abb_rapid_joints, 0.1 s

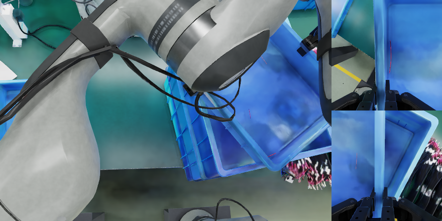R joints 16 -10 -35 -96 -6 86 -55, 458 -450 599, 0 0 -100, 57 -82 0, 14. L joints -46 5 -5 -81 0 85 -86, 361 -191 594, 0 1 -100, 57 -82 -1, 14. Camera 142 -46 1167, 28 -10 -96, -4 -100 9
T_ROB_R: MoveAbsJ [15.9,-10.0,-35.1,-95.7,-5.7,86.3,-54.6], vmax, fine, tool0;
T_ROB_R: g_MoveTo 13.9;
T_ROB_L: MoveAbsJ [-45.6,5.1,-5.0,-80.9,0.1,84.8,-86.3], vmax, fine, tool0;
T_ROB_L: g_MoveTo 14.1;

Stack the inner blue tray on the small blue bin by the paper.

T_ROB_R: MoveAbsJ [16.7,-12.3,-32.5,-97.9,-6.5,86.7,-49.8], vmax, fine, tool0;
T_ROB_R: g_MoveTo 0.0;
T_ROB_L: MoveAbsJ [-44.2,0.9,-3.8,-86.4,-0.2,86.7,-82.3], vmax, fine, tool0;
T_ROB_L: g_MoveTo 0.2;
